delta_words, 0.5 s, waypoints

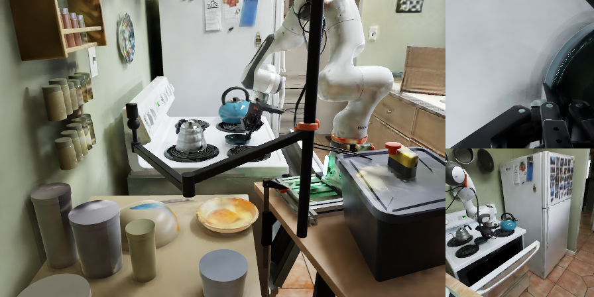R 120 537 1614, -25 96 -14, -83 -29 -47, 7. Camera 559, 0 35 94, 100 0 0

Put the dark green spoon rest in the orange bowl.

R right 4 up 195 near 20 tipaway 0 close 7
